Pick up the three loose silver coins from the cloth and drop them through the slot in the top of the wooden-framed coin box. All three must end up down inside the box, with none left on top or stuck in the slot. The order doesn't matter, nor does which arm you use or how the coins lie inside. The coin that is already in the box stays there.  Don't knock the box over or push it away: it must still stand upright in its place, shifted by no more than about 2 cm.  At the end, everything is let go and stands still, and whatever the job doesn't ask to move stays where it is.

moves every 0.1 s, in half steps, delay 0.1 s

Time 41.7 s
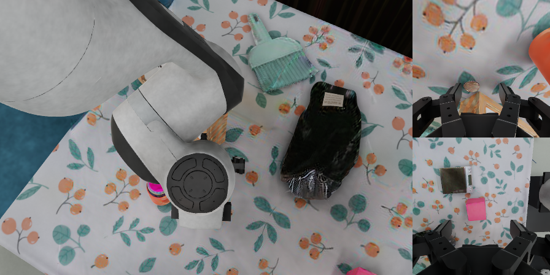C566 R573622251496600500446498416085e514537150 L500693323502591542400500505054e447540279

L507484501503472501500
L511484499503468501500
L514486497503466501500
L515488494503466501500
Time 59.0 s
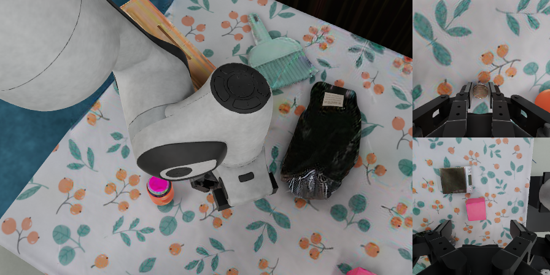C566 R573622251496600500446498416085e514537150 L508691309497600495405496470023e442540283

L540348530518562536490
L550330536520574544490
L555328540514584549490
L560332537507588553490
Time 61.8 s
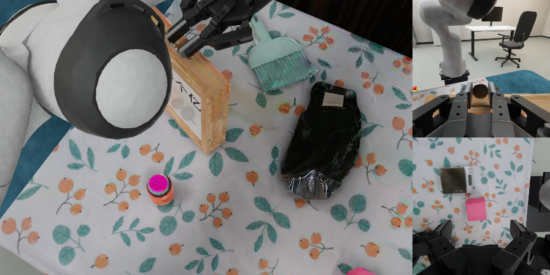C566 R573622251496600500446498416085e514537150 L490634346422524443440497580023e470591310

L505504509498502492490
L507502508498502492490
L507502508498502492490
L507500508498502492490
L507500508498502492490
L507500508499502494490
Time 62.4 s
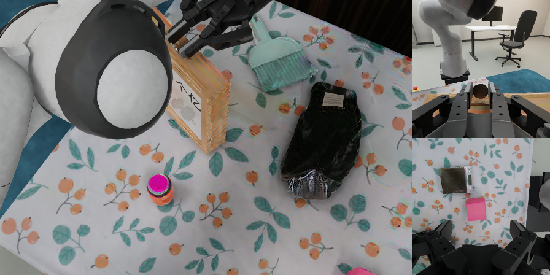C566 R573622251496600500446498416085e514537150 L490634346422525442440498580023e470591310

L504502507
L503502505
L501504502
hold
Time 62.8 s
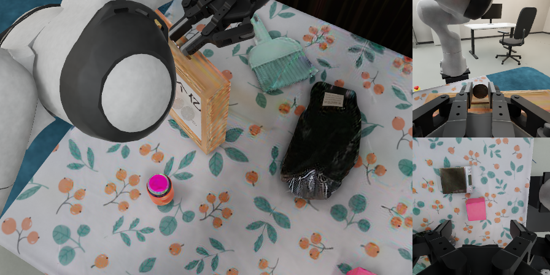C566 R573622251496600500446498416085e514537150 L491634347422526443441500580023e471592309

hold
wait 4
L502504503503500496490
L506510506504500495490
L506512506504502495490
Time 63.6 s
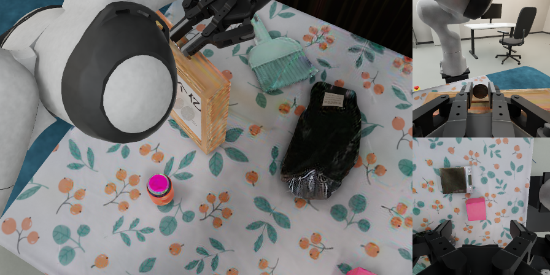C566 R573622251496600500446498416085e514537150 L491635347422526443441500581023e471592309

L506510506504502495490
L503508505
L503510505
L503510505
L503510505
L503510505
L503510505
L503510505
L502510503
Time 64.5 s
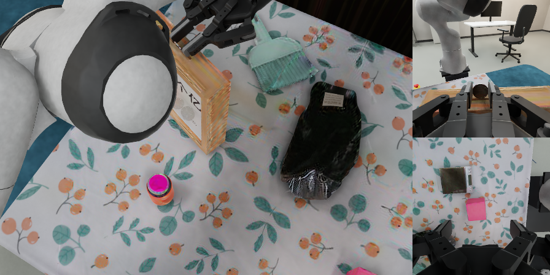C566 R573622251496600500446498416085e514537150 L491635348422528443441500581023e471592309

L502510503
L502510503
L501510502
L496502505500502500490
L490494506498504501490
L491494505
L493492499
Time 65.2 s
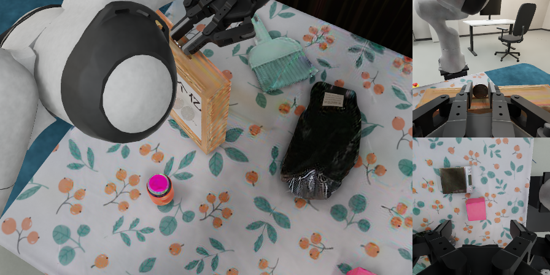C566 R573622251496600500446498416085e514537150 L491635349422529444442499581023e471592309

L494492497
L495492496
L495492496
L495492496
L495492496
L494492497
L494492497
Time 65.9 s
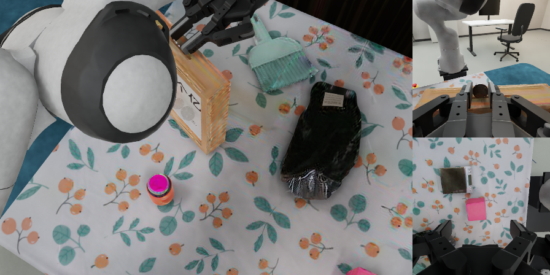C566 R573622251496600500446498416085e514537150 L491636349422528445442500582023e471592309

L495490498
L495490498
L497492499
L497494499
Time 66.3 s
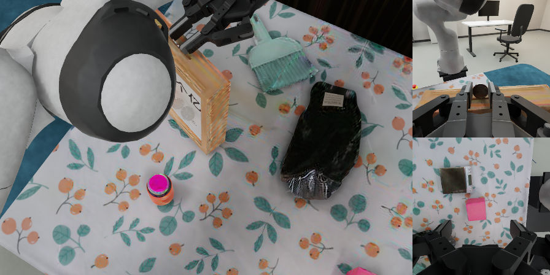C566 R573622251496600500446498416085e514537150 L490635349421528445443500582023e470591309

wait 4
L505506497502498499490
L510508497
L511512499503498496490
L512514500504498495490
L512516500504498495490
L512518500504498495490
L512518500504498495490
L512518500504498495490
L511516499504496495490
L511516499504496495490
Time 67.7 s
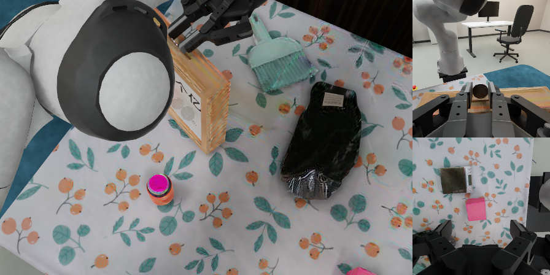C566 R573622251496600500446498416085e514537150 L490635349421528445443500582023e470591309

L511514499
L509510495
L507508496
L505506497
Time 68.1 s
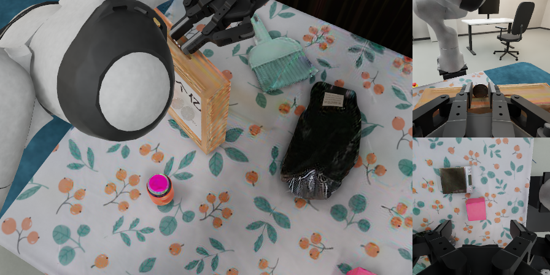C566 R573622251496600500446498416085e514537150 L491636349422530445442499582023e470591309

L502504499
hold
hold
hold
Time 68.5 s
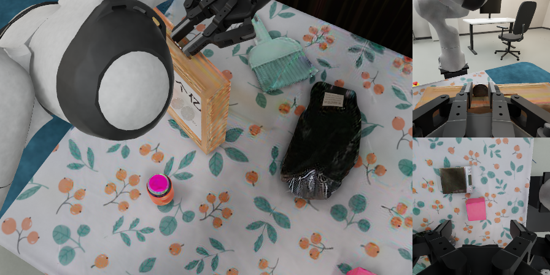C566 R573622251496600500446498416085e514537150 L491636348423530444441499581023e470591309

hold
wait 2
L503500501500500500514
L503500501500500500514
L502500499500500500514
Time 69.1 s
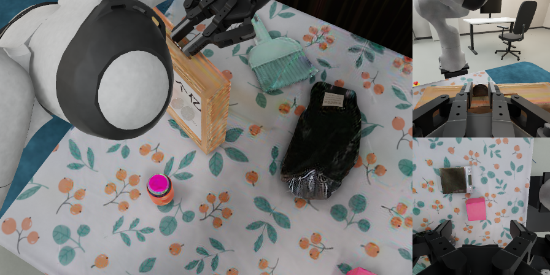C566 R573622251496600500446498416085e514537150 L491636348423530444441500581026e470591310

L502500499498502501506
hold
hold
hold
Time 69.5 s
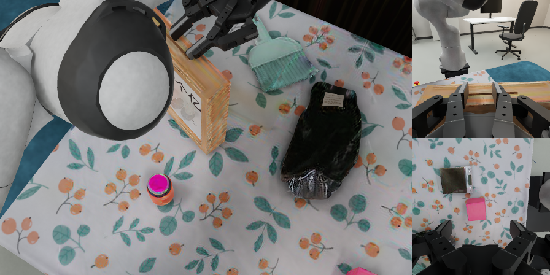C566 R573622251496600500446498416085e514537150 L491637348423530444441500581035e470592310

L500496500
L498496501
L497496502
L497496502
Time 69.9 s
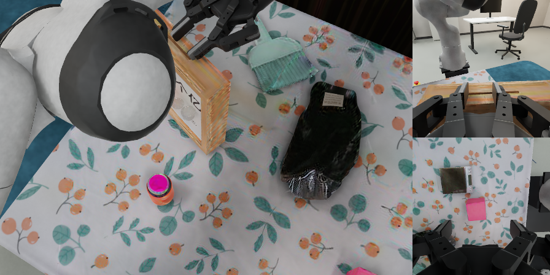C566 R573622251496600500446498416085e514537150 L492637348423530444441500581035e470592309

L495496503
L495496503
L494488501500500500519
L496480500500500500519
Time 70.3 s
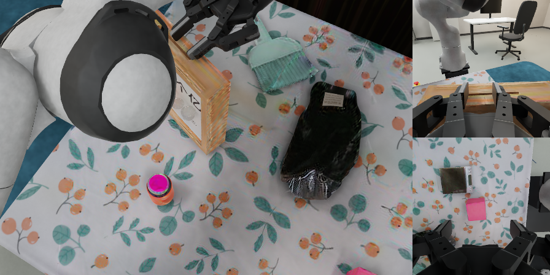C566 R573622251496600500446498416085e514537150 L492637348423530444441500581037e471592309

L491456496500500500516
L486432492500502500507
L479418487
L473412481
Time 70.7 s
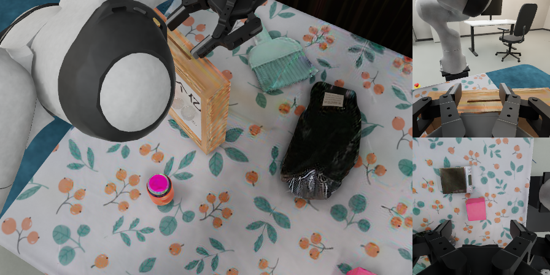C566 R573622251496600500446498416085e514537150 L491632348423529443441499581055e470590309

L472426479
L472444479
L478468481
L483484482
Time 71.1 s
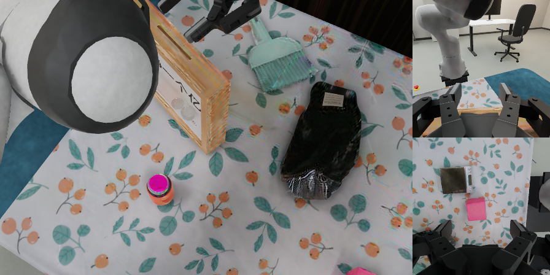C566 R573622251496600500446498416085e514537150 L489623347423531445441499581055e468583308

L486494483
L489498485
L489496485
L490496487
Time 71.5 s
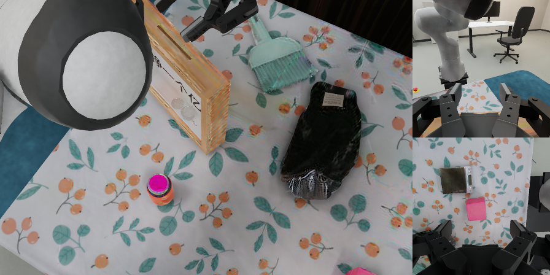C566 R573622251496600500446498416085e514537150 L488622347422529445442499581055e467581308

L491496489
L495500491
L498506492
L501512493
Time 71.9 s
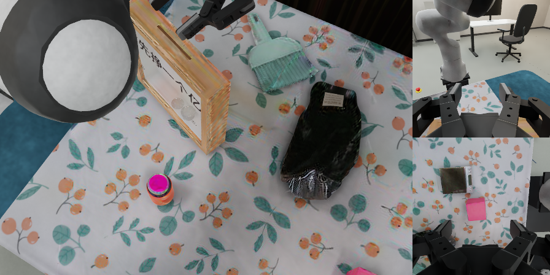C566 R573622251496600500446498416085e514537150 L487619346423531444441501581055e464578308

L503512494
L503510498
L503504501
L502500503
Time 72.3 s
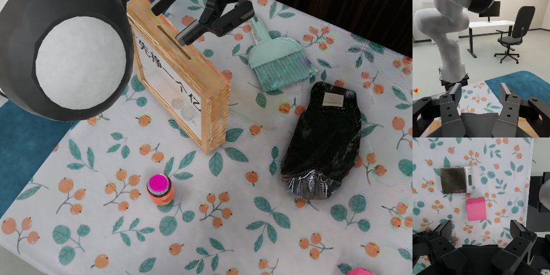C566 R573622251496600500446498416085e514537150 L487621345422529445442500582055e463577308

L502500503
L502500503
L502500503
L502500503
L502500503
L502500503
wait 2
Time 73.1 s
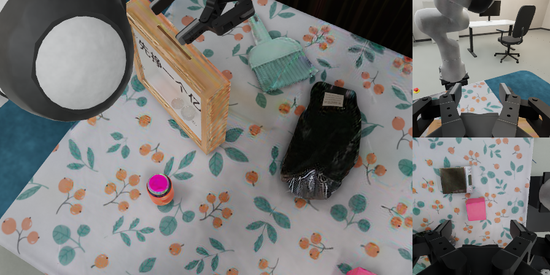C566 R573622251496600500446498416085e514537150 L487621345422530445442500581055e463577308

hold
hold
hold
hold
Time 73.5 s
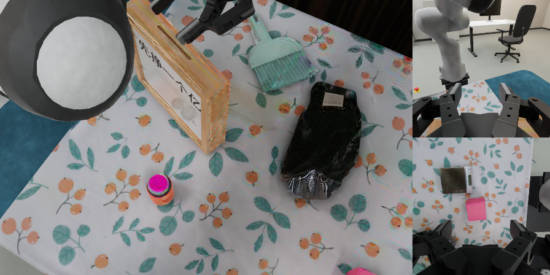C566 R573622251496600500446498416085e514537150 L487621345423530444442500581055e463577308

hold
hold
L502496499
L502496499
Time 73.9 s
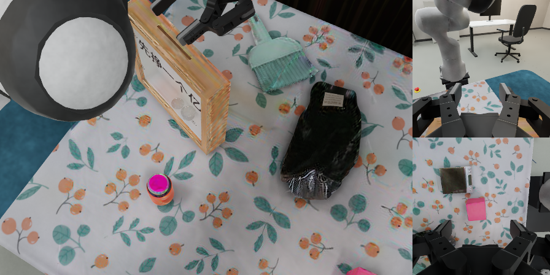C566 R573622251496600500446498416085e514537150 L487621345423530444441500581055e464578308

L499496498
hold
hold
hold
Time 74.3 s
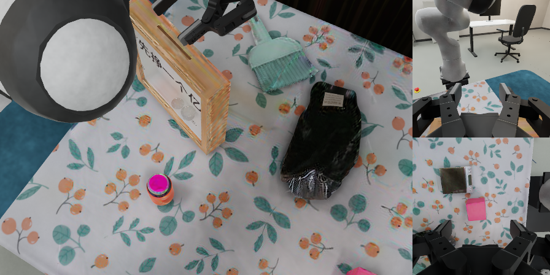C566 R573622251496600500446498416085e514537150 L488621345423530444442500581055e464578308

hold
hold
hold
hold
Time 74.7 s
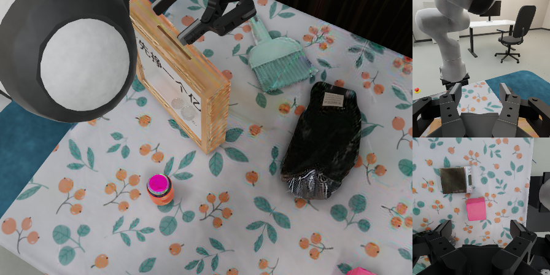C566 R573622251496600500446498416085e514537150 L487621345423530444442500581055e464578308

hold
hold
hold
hold
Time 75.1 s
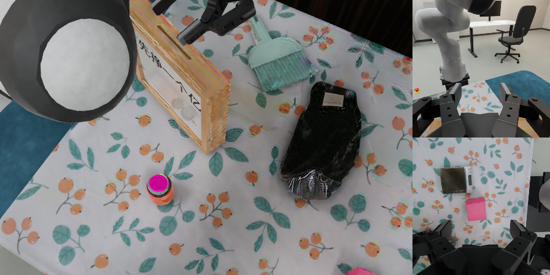C566 R573622251496600500446498416085e514537150 L487621345423530444442500581055e464578308

hold
hold
hold
hold
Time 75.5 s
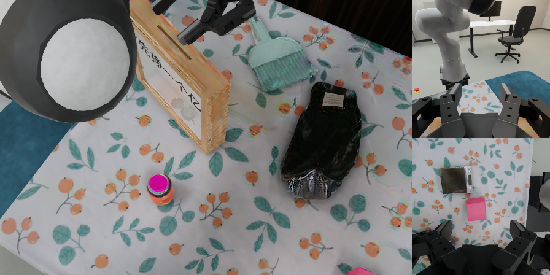C566 R573622251496600500446498416085e514537150 L487621345423530444442500581055e464578308

done
